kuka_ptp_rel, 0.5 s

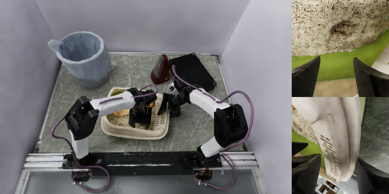R joints 20 89 56 -42 -29 30, 229 -116 86, 4 53 -85, -8 -84 -53, 60. L joints -54 107 79 -59 5 -48, 164 13 70, -3 -10 -99, -10 -99 10, 64. Camera -177 8 946, 52 -3 -86, -1 -100 2

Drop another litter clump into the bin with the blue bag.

R: GRIP(20.5)
L: PTP_REL {A1 0.21, A2 2.00, A3 -3.49, A4 5.16, A5 0.35, A6 0.20}
L: GRIP(65.2)
